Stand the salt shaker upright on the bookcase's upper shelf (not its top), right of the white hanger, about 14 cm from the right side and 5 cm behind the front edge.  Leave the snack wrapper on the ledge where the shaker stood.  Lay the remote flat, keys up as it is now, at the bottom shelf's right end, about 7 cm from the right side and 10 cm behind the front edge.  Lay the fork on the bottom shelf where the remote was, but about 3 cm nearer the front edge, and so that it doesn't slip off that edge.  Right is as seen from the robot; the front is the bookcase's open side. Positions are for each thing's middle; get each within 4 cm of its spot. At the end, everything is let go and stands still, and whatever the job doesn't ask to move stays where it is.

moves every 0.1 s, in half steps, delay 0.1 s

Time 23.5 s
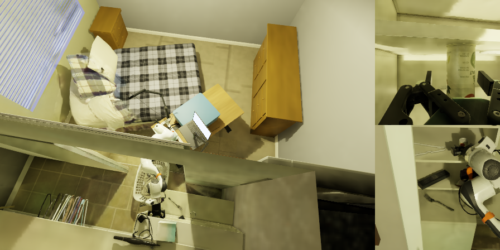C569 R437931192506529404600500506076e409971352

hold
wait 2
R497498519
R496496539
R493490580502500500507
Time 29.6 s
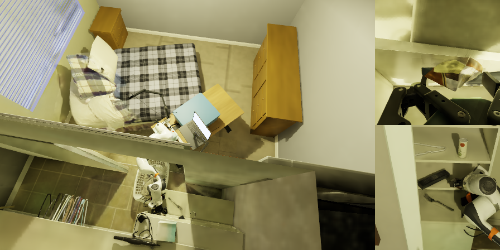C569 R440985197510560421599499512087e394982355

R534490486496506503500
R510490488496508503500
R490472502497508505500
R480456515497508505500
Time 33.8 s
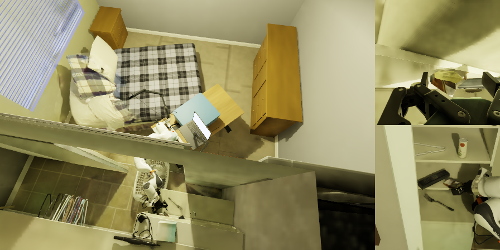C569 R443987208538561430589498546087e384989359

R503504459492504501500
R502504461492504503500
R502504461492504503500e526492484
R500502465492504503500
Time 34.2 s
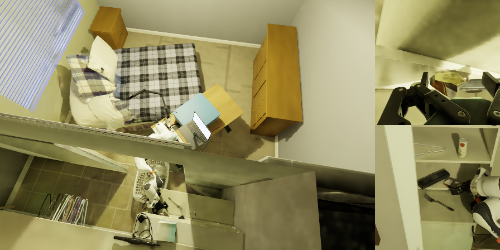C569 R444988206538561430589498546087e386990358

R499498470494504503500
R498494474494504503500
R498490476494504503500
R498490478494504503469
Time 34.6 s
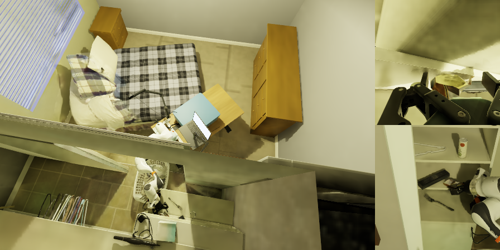C569 R444989205538560430589498546087e387990357

R498492478494504503469
R499494480496504503473
R498496486498504502482
R498498490498504502487
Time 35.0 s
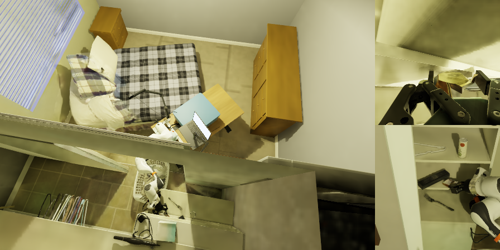C569 R444988203537559428589499545069e388989356

R497498494500502502487
R498498498500502502488
hold
hold
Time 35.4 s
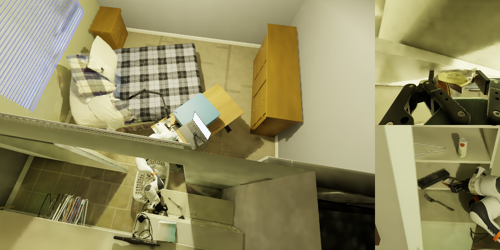C569 R444987202536559427590501545068e389988356

hold
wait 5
R496480513
R488456524
R468438564
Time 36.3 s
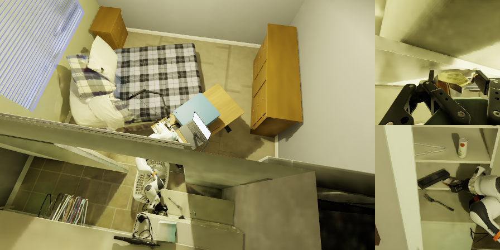C569 R444987202536559427590501544068e388988357

R448426604
R474444648502492502490
R505464678505484503490
R565494682505472503490
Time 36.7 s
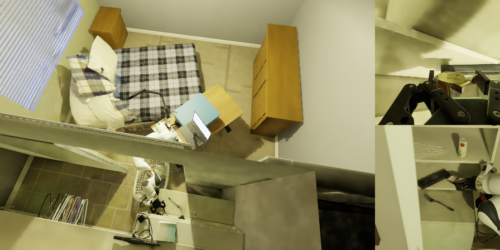C569 R439975215538557428589499546068e380984365

R610514674503466504490
R638520662500462502490
R647518654500460500490
R623522630497464496490
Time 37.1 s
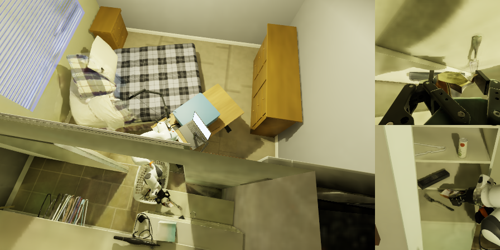C569 R454979234546561435582500558068e372983373

R593526610495470495490
R549528577495480495490e468534530
R518528550493488493490e468530530
R501520530491494493490
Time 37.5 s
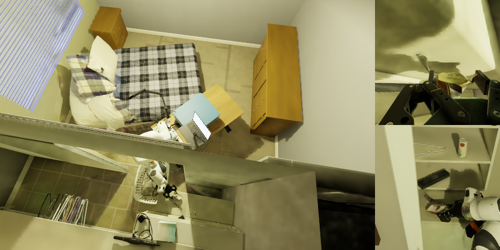C569 R470988248554563444573499568068e369987375

R495510521491496493490
R497496517489496496490
R499496516491496497490
R499496516492496499514e488504516
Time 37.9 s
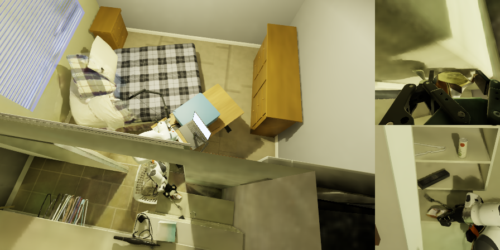C569 R469991248555561443573497568068e368988377

R498496514492496499510e488504516
R498496514492496501510
R496492513492496501500
R494492513494496501500
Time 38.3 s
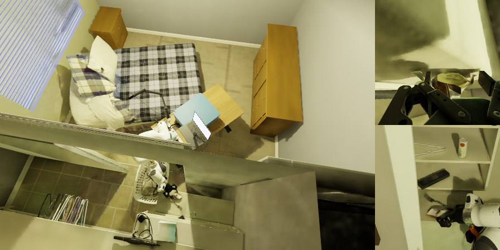C569 R470992249556560443573497569078e367988377

R494492513494496503500
R494492513494496503500
R496492511494498501500
R499492508
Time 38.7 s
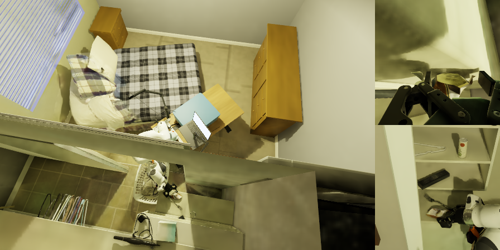C569 R469992249556560443572498569078e367988378

R499492506
R500492502
R502492500
R502492498
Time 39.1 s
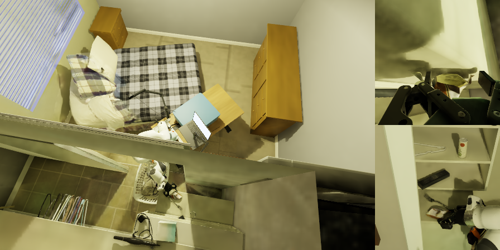C569 R469992250556559443572499570078e366988379

R502492498
R502492498
R502490498
R502492498
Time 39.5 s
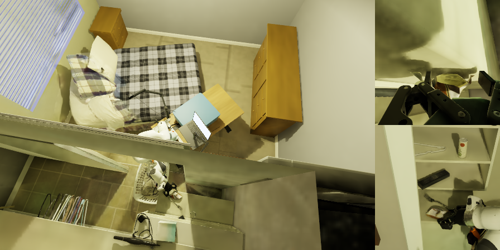C569 R469992251556559442572500570078e366988379

R502492498
R502496498
hold
hold
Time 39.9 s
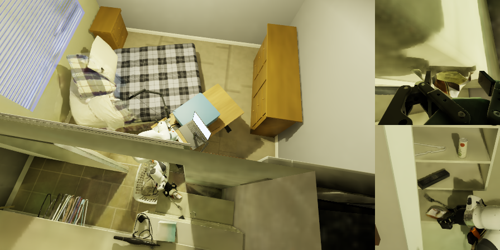C569 R469991251556559442572500570078e366988379

hold
hold
hold
hold
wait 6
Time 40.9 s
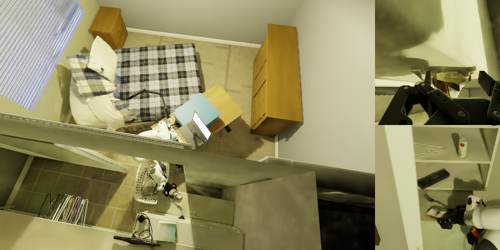C569 R469991250557559442572500570078e366988379

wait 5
R494476501500500502509
R488454504500500502509
R493416493502506502507
R497392482507512503500
R518424434513532506500
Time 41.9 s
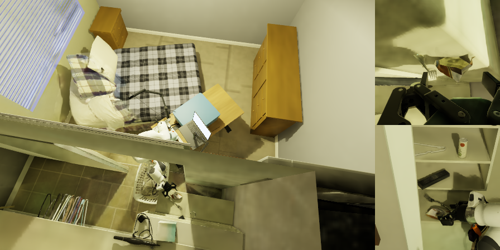C569 R468980249557556439573499568087e369985377

R538464386518550511500
R552502349519564515500
R556518326519574519500
R546514324515576520500
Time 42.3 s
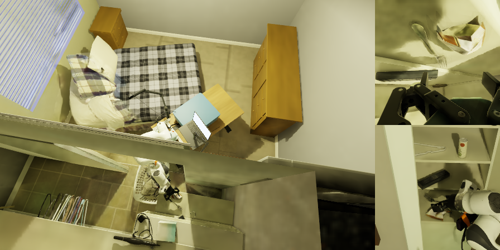C569 R477979234542562434587494549087e383976367

R532502326513576518500
R511488356509566517500
R497482385506554513500
R480480426504538512500
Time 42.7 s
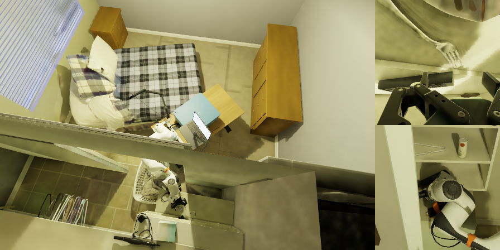C569 R486983214520568430597496524087e406969355

R467486457502524510500
R462494478503516508500
R460502490503510508500
R465508498503508508500
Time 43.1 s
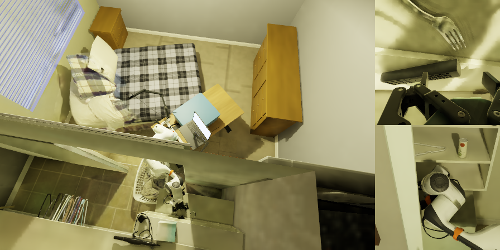C569 R486979207513568428599497514087e418969351

R474510502504506510500
R483510505503506508500
R489506506503504506500
R497502507
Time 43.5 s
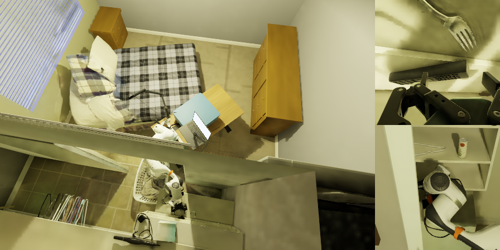C569 R482980206508569428599500511087e418968352

R503502506
R507504505
R505504503
R504504501
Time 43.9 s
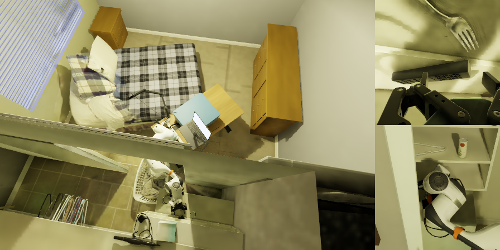C569 R482980207507569428599501510087e418968352

R502504502
hold
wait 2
R504518487
R506532475
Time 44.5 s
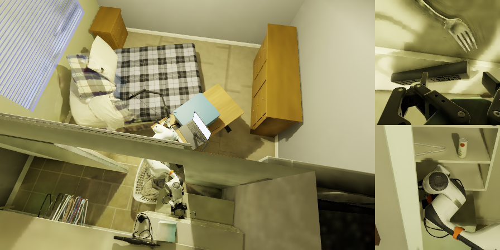C569 R482981207507570429599501510087e419968352

R509548458
R513554445
R506540440
R498526441495496495500
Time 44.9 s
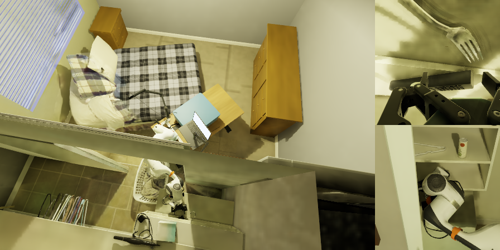C569 R482988204505571430600501509087e421970350

R496512452495494497500
R496504462496494499500
R485502480494498499500
R475504498494504501500
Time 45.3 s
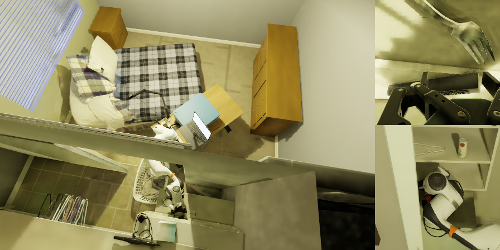C569 R481989201506571430600500508087e423973348

R461504510496508501500
R451504520496512501500
R444500528494514501500
R438498530494516503500
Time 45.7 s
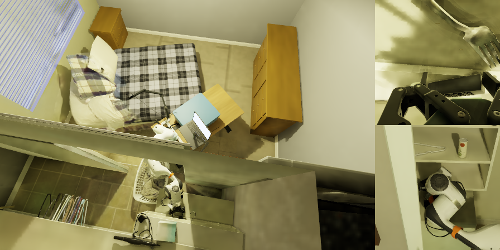C569 R475990202502571430600499502087e419971350

R438496530494516503500
R438496529496516503500
R439494524496516503500
R438494520496516503500
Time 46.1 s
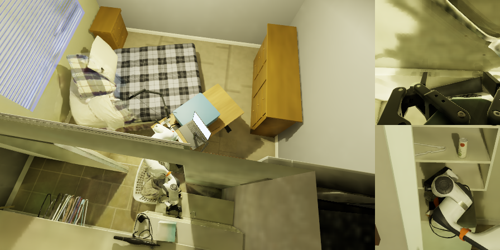C569 R466990205496571430600499494087e413968353

R442494516496516503500
R445492513496516503500
R465492510496510503500
R483490509496506503500
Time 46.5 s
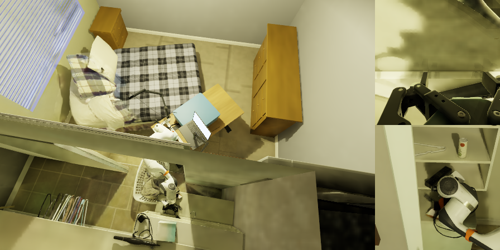C569 R457990206491571430599499486087e409966356

R505474519494502503500
R522458533495500505500
R548432531487502506500
R565412524481502507500
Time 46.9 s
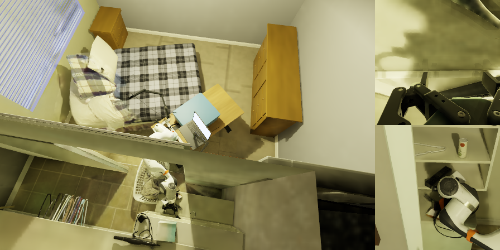C569 R458988208490570430599499485087e409964357

R565416514479504508500
R558428507481504505500
R537452502487502504500
R516472497490502504500
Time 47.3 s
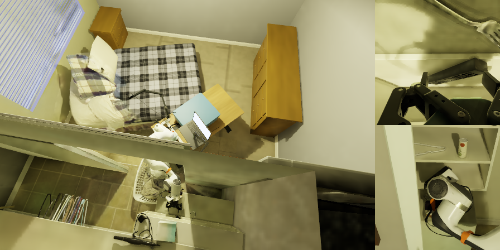C569 R468978211488564424599499484087e412960358

R501484494494500503500
R497488492
R497488494
R499488494
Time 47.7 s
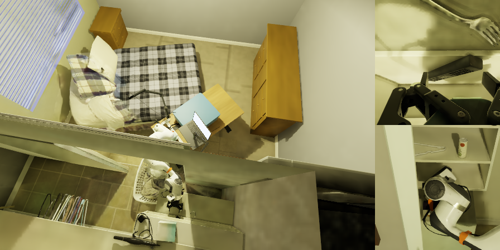C569 R469977211487563424599500483087e413960358

R499488494
R501490496
R504492497
R506494499
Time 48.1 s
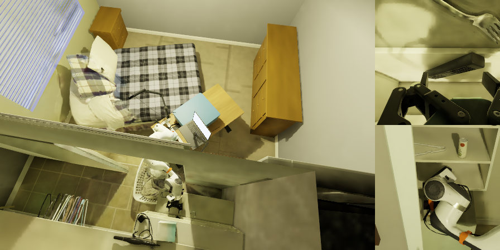C569 R468976210486562423599501483087e413960358

R506498499
R504500499
hold
R502502498
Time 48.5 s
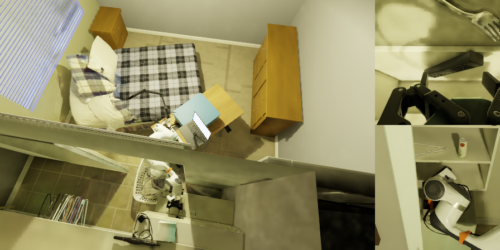C569 R469975210487562422599501483087e413960359

R502504498
R502504498
R502504498
R502504498
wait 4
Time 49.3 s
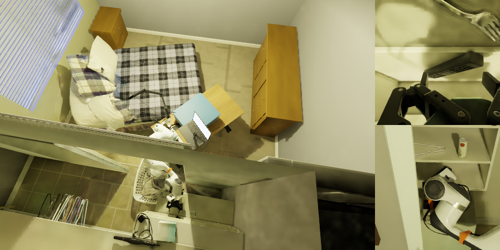C569 R469975210487562423599500483087e413960358

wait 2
R513500482498500500500
R526502463496500501500
R541516443494498501500
R546530425494498503500
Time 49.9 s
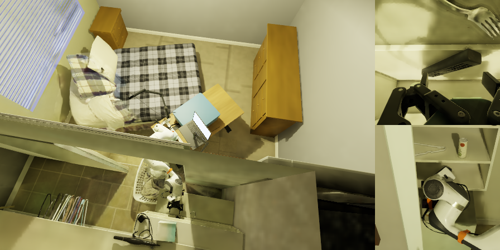C569 R471975208487561422599499483087e416962356

R538530435
R526538439
R517544441
R502538441
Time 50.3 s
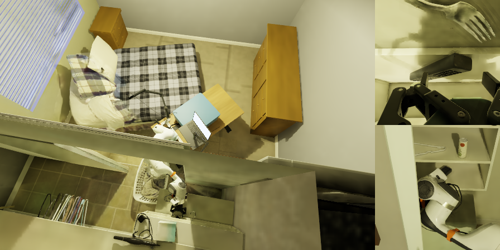C569 R477982199487560421598499483087e426969350

R498532438
R494520442496496503500
R493510446496496503500
R496500462496496503500
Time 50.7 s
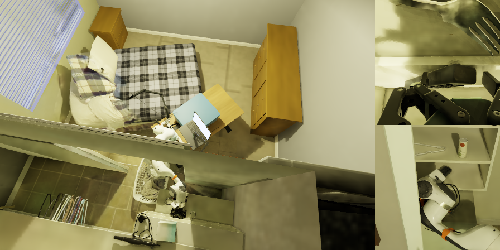C569 R477987193486561422598500483087e431975347

R496492474496496503500
R478488487496500503500
R459486497498504502500
R438486506500508502500
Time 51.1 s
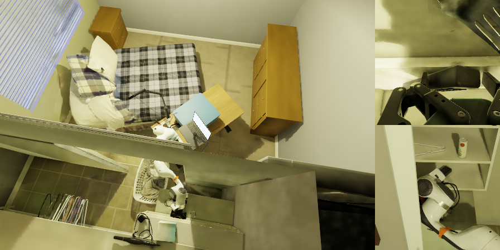C569 R476988190486561422598499482087e435978346

R425488512502510502500
R420488521506512501500
R426490528506514501500
R444490531506512501500
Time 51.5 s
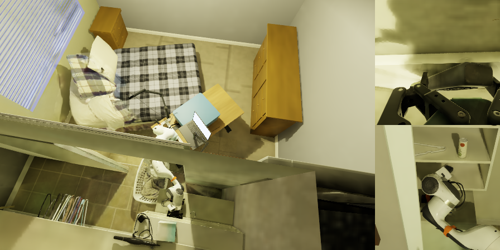C569 R466988190483561423597499477087e432978346

R457492532506510501500
R465494532506508501500
R466496530506508499500
R472496527506506499500
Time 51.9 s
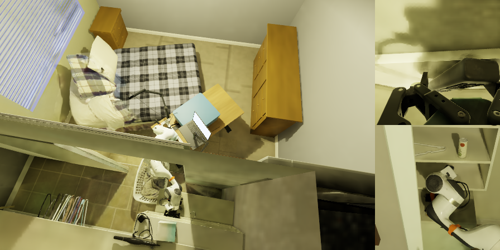C569 R460988191479563425596500473087e429976347

R480496524506504501500
R487496522
R499496520
R507494517
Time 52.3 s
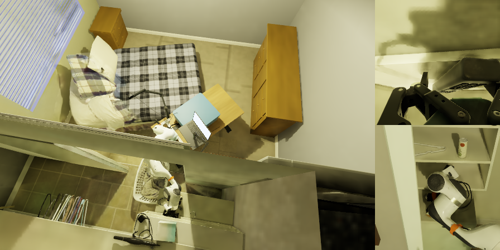C569 R458988192478564426596499471087e427975347

R513494516
R516492514
R516492512
R508490511502502500460
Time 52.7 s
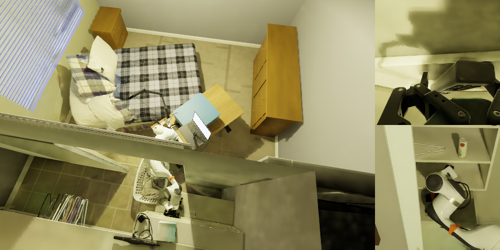C569 R460988192478564426596500472087e428975347

R501490508500502500460
R495490507500502500460
R493490507500502500460
R493494507502502500460
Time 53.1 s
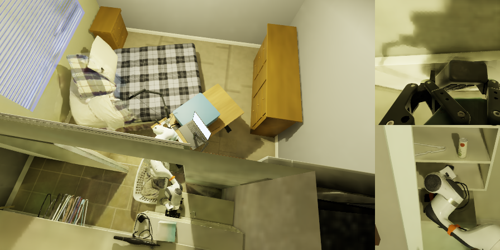C569 R461988193479564426596500472060e429975347

R493496507502502500460
R493498507502502502460
R493498507502502502460
R493498507502502502460
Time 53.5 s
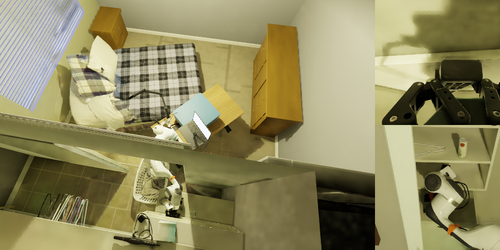C569 R461987193479564427596499471051e429975347

R495498505
R497498505
hold
hold
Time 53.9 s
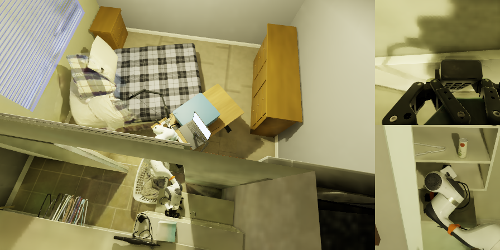C569 R460987193478565427596500470051e429974347

hold
hold
hold
hold
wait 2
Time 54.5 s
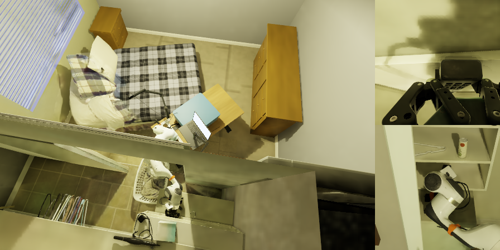C569 R460987194477565427596501471051e428974347

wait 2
R486482500
R472468501
R428470508498498498490
R395476513500494498490
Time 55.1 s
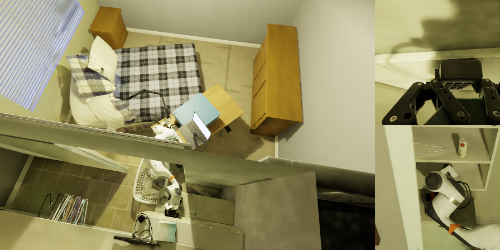C569 R458986194477564427595501470051e426973348

R369486518500492500490
R359492519500488500490
R371494519498486500490
R391494518498486500490
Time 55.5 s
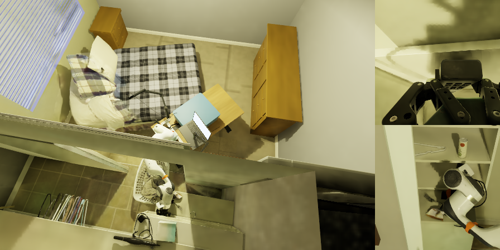C569 R437985196476565428595500469051e414970352

R423492515498486500490
R447490511498486500490
R479494506496488501490
R498496500496488499490
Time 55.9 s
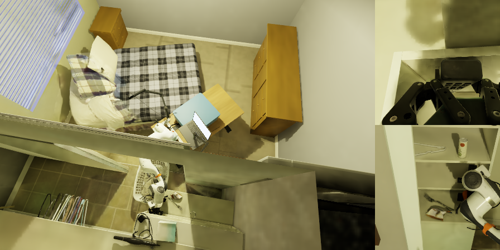C569 R421987199477566428596501471051e402969357

R510498496496490499490
R512500496496492499490
R512500496498492500517
R512500496498494500517
